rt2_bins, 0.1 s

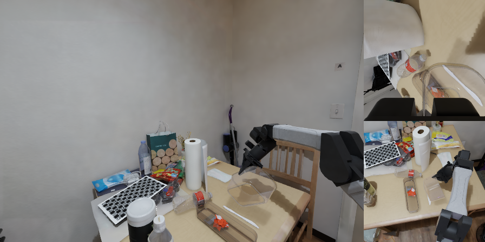R 496 -119 187, 53 41 -74, -62 -42 -67, 1. Camera 164 455 525, 79 -60 -14, -61 -79 -4

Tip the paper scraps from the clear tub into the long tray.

0 127 120 123 114 125 130 255
